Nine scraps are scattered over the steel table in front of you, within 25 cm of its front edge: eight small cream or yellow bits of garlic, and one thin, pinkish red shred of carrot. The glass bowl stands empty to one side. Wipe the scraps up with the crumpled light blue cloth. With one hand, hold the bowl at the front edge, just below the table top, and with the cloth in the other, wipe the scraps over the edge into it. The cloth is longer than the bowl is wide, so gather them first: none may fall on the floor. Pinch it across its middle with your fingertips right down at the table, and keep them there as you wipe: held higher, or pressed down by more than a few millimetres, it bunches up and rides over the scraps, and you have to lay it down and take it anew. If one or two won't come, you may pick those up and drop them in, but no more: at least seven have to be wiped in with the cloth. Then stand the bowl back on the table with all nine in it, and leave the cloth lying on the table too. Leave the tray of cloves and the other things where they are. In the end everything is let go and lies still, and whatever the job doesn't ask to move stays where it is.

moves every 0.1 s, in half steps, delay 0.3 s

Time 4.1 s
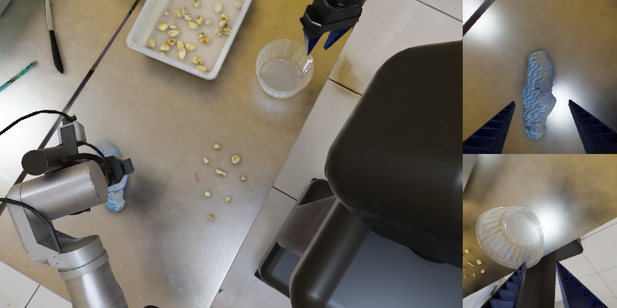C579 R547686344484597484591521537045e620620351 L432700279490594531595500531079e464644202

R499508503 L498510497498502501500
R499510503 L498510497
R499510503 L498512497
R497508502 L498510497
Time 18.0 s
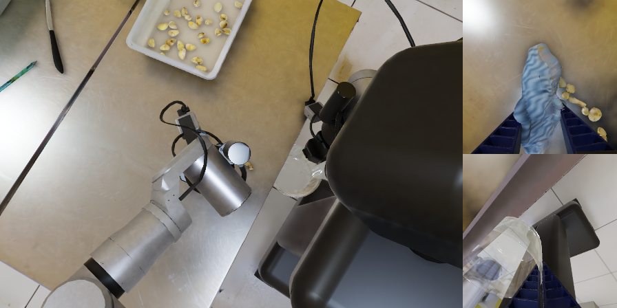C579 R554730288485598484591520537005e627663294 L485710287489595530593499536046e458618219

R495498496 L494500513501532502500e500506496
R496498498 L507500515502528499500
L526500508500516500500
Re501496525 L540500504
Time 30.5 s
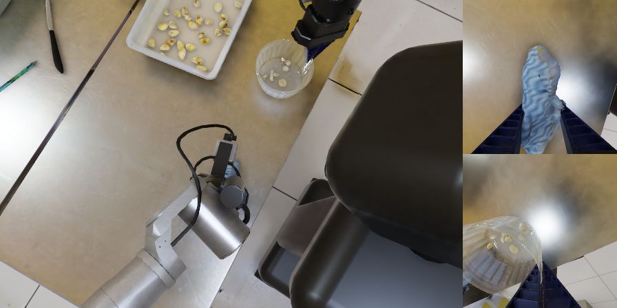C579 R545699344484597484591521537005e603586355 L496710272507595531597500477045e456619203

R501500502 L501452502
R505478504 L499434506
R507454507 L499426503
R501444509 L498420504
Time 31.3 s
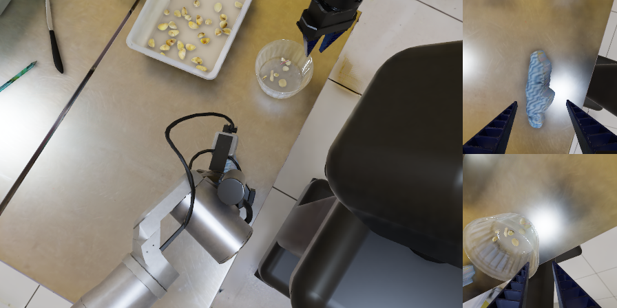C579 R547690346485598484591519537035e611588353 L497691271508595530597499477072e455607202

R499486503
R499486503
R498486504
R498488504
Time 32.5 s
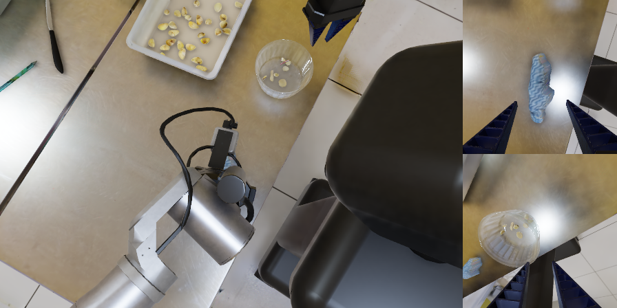C579 R548682347485598484591520537035e616590351 L496687272507595531597500477072e455606201

hold
hold
hold
hold
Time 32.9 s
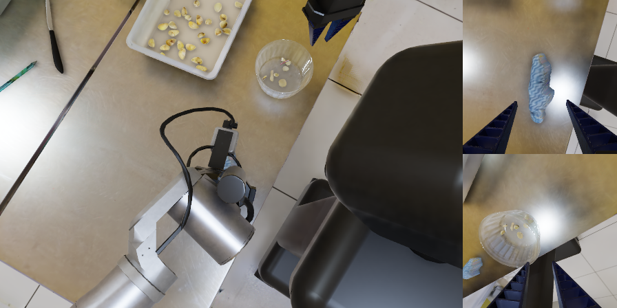C579 R548682347485598484591520537035e616590351 L496687272507595531597500477072e455606201

hold
hold
hold
hold
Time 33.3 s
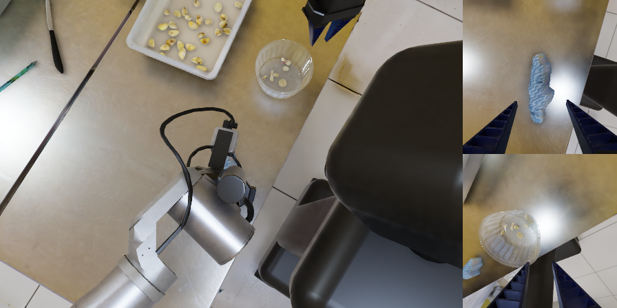C579 R548682347485598484591520537035e617590351 L496687272507595531597500477072e455606201

hold
hold
hold
hold
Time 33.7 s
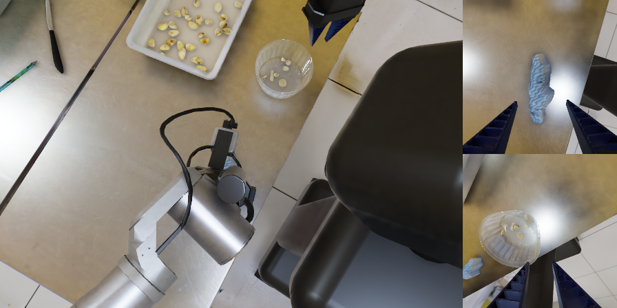C579 R548682347485598484591520537035e617590351 L496687272507595531597500477072e455606201

done
